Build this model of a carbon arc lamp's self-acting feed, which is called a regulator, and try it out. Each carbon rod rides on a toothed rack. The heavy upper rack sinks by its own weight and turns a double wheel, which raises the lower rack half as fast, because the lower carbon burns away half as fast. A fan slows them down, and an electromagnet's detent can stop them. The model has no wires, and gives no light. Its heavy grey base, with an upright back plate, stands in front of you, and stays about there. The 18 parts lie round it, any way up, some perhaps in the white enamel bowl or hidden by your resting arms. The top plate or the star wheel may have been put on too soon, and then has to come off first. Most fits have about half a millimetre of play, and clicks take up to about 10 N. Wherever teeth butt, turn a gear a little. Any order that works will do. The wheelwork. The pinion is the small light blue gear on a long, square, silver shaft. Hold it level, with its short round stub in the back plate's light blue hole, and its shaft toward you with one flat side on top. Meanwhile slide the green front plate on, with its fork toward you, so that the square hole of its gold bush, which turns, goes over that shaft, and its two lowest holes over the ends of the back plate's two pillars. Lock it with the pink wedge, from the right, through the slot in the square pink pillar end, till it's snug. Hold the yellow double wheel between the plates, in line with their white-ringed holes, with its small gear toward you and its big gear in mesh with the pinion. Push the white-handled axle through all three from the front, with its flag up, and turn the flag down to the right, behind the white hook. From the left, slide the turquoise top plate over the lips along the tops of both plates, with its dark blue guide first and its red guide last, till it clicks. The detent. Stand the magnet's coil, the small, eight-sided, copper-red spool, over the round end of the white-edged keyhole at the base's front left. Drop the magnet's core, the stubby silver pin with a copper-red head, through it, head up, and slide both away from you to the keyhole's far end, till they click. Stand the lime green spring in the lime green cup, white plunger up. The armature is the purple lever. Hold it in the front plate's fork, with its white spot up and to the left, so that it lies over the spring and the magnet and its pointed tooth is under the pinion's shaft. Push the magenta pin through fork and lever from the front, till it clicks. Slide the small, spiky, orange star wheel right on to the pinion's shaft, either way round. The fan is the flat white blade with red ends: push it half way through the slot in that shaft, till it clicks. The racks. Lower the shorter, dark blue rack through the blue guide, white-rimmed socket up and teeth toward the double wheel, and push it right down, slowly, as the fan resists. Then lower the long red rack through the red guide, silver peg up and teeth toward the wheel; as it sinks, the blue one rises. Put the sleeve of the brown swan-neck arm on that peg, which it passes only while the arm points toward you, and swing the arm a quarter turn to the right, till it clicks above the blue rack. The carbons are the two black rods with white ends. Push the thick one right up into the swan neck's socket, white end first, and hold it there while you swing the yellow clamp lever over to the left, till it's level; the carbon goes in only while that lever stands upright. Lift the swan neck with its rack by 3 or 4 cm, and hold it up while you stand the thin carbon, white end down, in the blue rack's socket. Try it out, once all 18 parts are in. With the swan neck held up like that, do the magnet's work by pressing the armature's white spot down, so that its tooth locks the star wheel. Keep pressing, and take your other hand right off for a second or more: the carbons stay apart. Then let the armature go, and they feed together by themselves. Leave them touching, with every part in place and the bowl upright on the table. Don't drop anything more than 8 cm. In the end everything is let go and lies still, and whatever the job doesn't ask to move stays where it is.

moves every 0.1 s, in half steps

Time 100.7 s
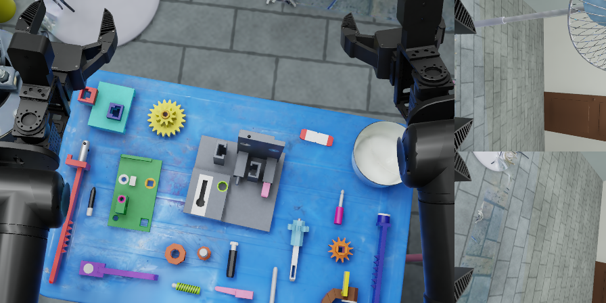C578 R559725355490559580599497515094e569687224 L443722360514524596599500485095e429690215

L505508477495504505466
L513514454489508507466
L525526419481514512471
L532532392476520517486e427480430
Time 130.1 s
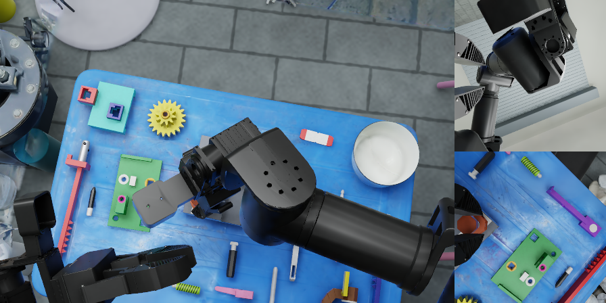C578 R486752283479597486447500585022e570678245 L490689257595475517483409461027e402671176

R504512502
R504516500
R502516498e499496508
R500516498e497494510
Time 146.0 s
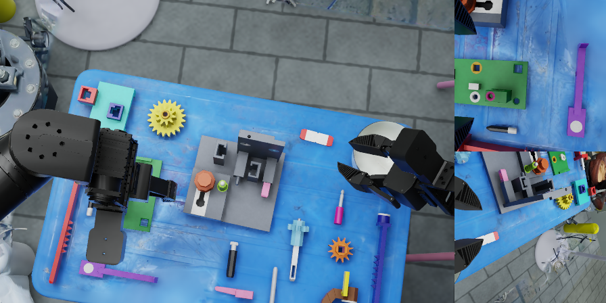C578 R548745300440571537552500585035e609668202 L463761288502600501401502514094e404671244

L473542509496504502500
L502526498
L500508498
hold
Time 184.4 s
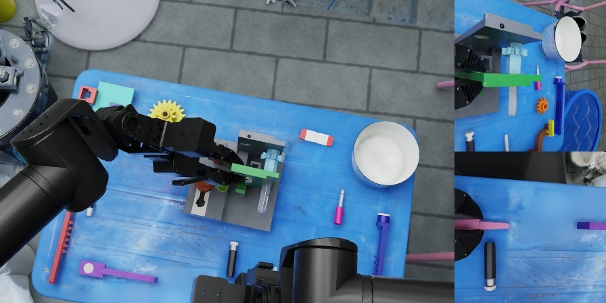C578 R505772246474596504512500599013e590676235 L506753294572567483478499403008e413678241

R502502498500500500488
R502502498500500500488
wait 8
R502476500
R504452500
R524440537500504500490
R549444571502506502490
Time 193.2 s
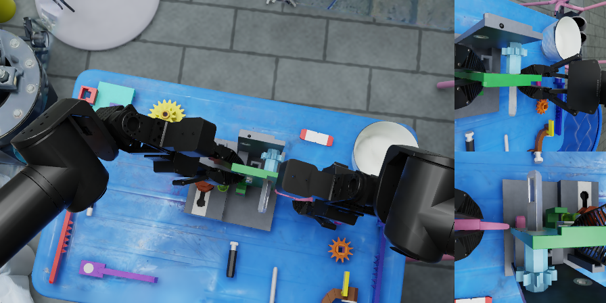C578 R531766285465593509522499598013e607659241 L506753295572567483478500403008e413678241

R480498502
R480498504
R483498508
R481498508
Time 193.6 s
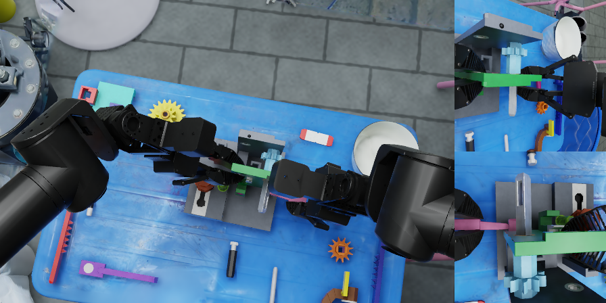C578 R529766285466594508522500598014e605660242 L506753295572567483478500403008e413678241

R479496509
R500500500500500500490
R500500500
hold
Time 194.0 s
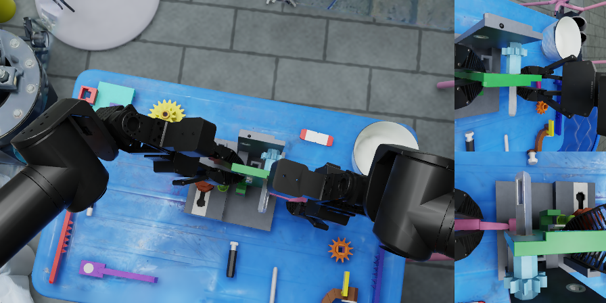C578 R529767285466594508522500597013e605660242 L506753295572567483478500403008e413678241

hold
hold
R500500500
R504500500
R506498503502500498490
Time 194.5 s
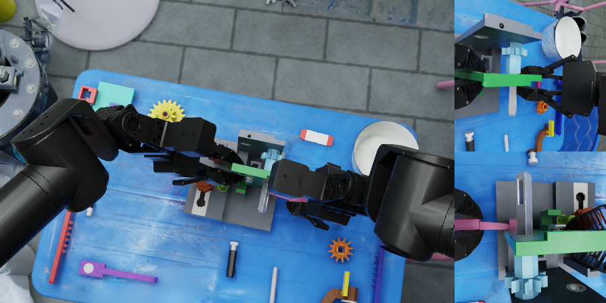C578 R529767285466594508522500597013e605660242 L506753295572567483478500403008e413678241

R505498507504500496490
R493498507
R485496506
R481496508
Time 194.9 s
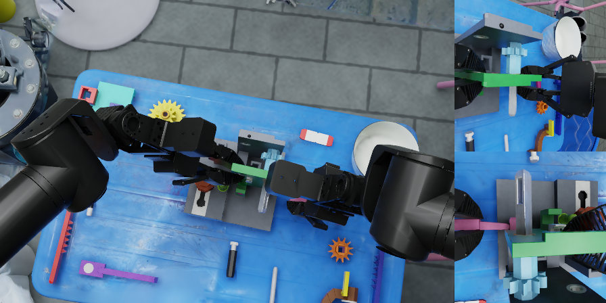C578 R529767286468594509522498597013e604661242 L506753295572567483478500403008e413678241

R481496508
R477494509
R471492511
R465490512
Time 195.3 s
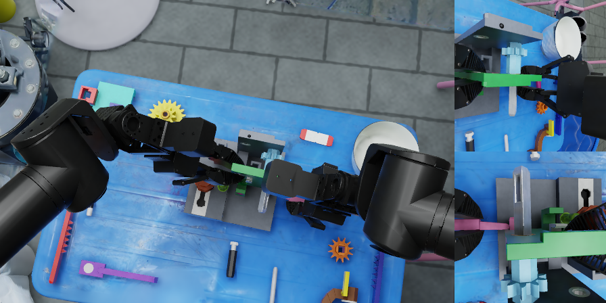C578 R529768285470595509523498597013e603661243 L506753295572567483478500403008e413678241

R461488513503498506490
R463486514503498506490
R471486513
R472484515
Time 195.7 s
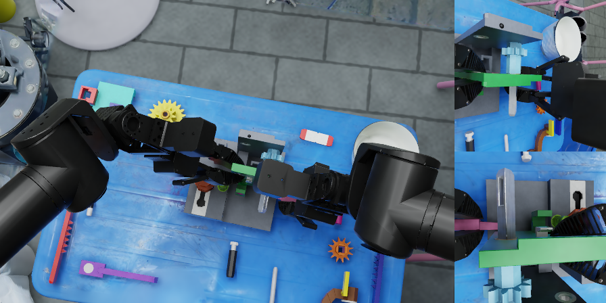C578 R525768286470595508522499597014e601663244 L506753295572567483478500403008e413678241

R470484516
R468482516
R474482517
R478482517504500504490
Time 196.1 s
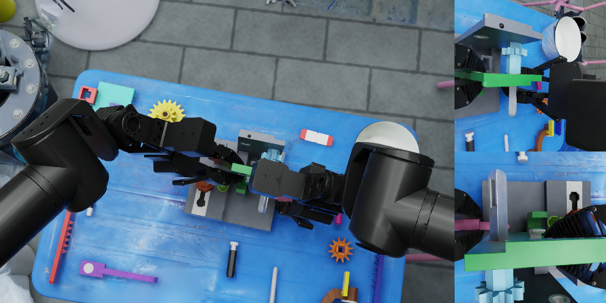C578 R524768286470595508522499597013e600663245 L506753295572567483478500403008e413678241

R500500500500500500490
hold
hold
R498498502
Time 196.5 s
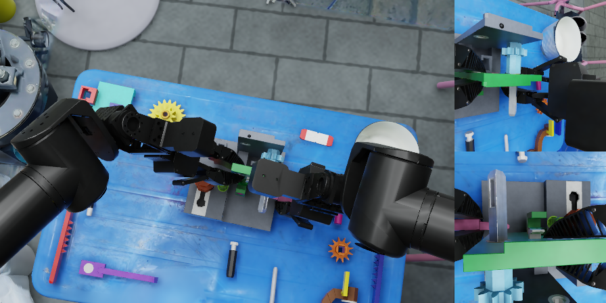C578 R524768286470595508522499597013e599663245 L506753295572567483478500403008e413678241

R498498502
R492498503
R487496506
R483496506
R483496508
R485496508
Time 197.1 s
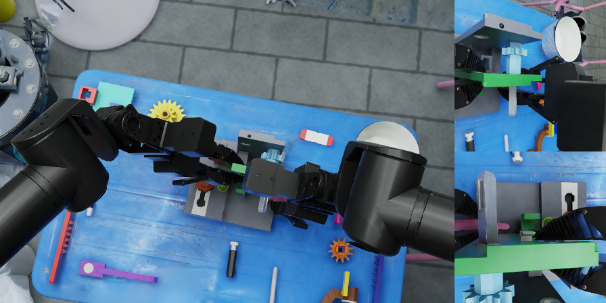C578 R522769286470595507522499598013e598664245 L506753295572567483478500403008e413678241

R489494507
R491494507
R491494507
R491494507
R491494507
R491494507
R491494505
R491494505
R504494504
R516496500
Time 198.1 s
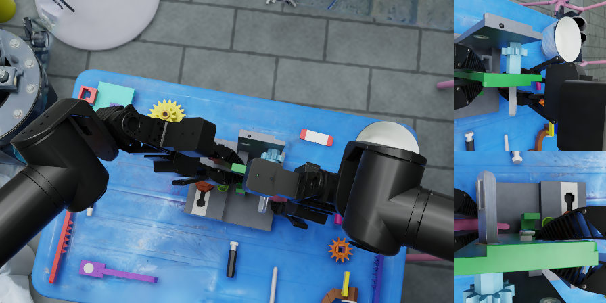C578 R523768286470595508522499597013e598664245 L506753295572567483478500402008e413678241

R526498497
R529498493
R522498495
R518496498
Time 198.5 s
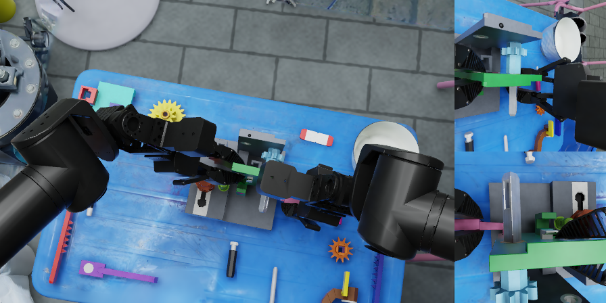C578 R527768285470595508522499597013e602662244 L506753295572567483478500402008e414678241

R516496498
R516494500502500502490
R514494500
R507492505502500504490
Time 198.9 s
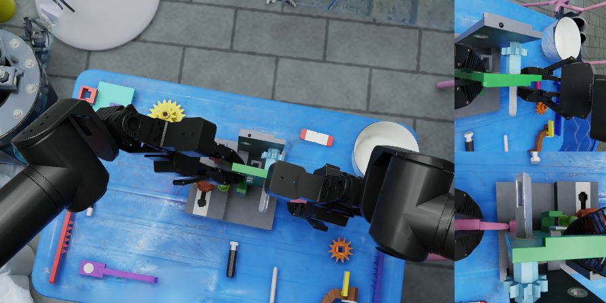C578 R529767285469595509522498597014e604661242 L506753295572567483478500402008e414678241

R501490506503500506490
R500494502
hold
hold
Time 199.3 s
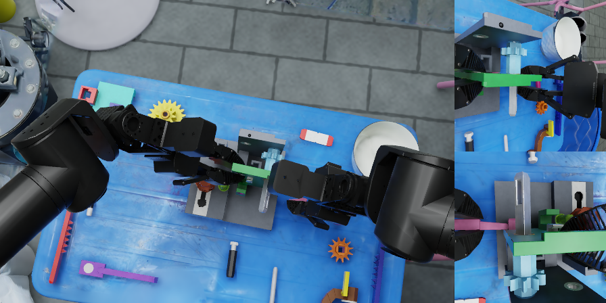C578 R529766286466594510522498597013e605660242 L506753295572567483478500402008e414678241

hold
L498500500500498500493
L500500502
R500500500 L500502502500496500493
R496502502
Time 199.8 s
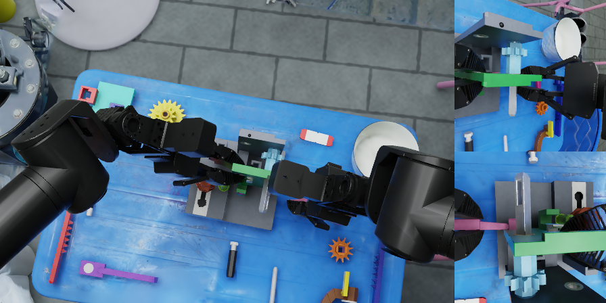C578 R529766286466594510522498597013e605660242 L506753295573567484479500402008e413678241

R494502503
R492502503502500502490
R494502501
R494502501
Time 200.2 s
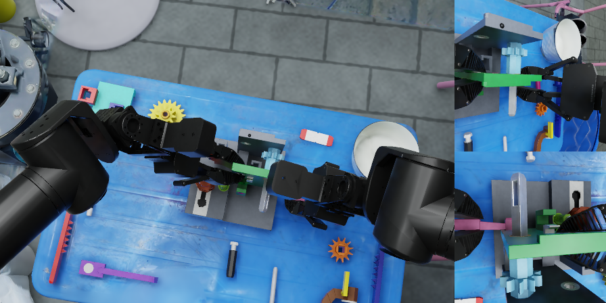C578 R528766286466593511522497597013e605660242 L506753295573567484479500402008e413678241

R492500503500498502490
R492502503
R492502503
R492502501
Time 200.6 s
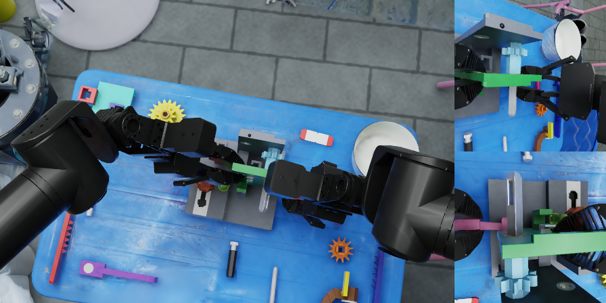C578 R527766287465593511522497598013e605661242 L506753295573567485479500402008e413678240

R492502501500498502490
R492502503
R496502500
hold
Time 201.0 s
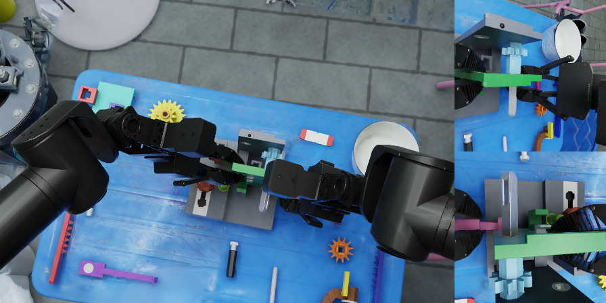C578 R525766287464592511521497598013e604661242 L506753295573567485479500402008e413678240

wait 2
R496500500
R494500503
R492500503
R490500503
R488500503
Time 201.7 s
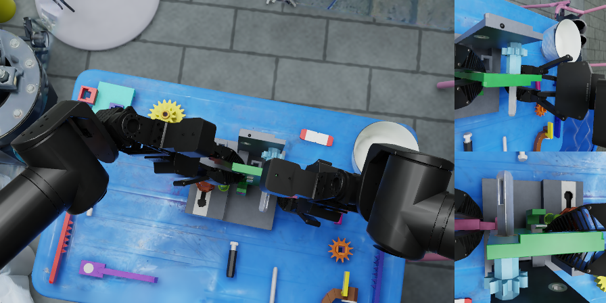C578 R525766287464593511521497598013e603661243 L506753295573567485480500402008e413678240

R488500503
R500500500
R500500500
hold
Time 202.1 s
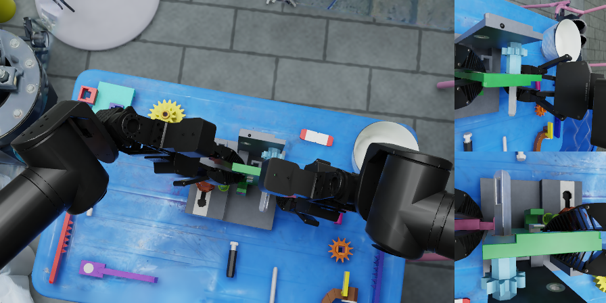C578 R524766287464593511521497598013e603661243 L506753295573567485480500402008e413678240

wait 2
R496500500
R492500503
R488500503
R486498504
R484498504
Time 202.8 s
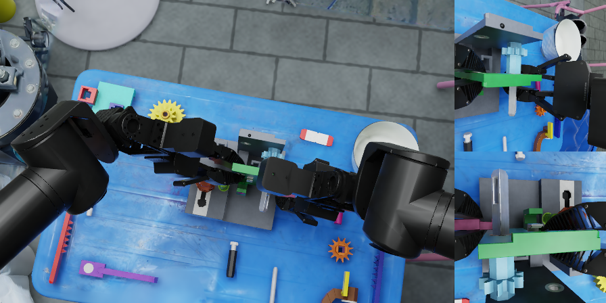C578 R524767288464593510521497598013e602662243 L506753295573567485480500402008e413678240

R482498504
R500500500500500500490
R500500500
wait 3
R498500500500500500514 L500500502500500500514
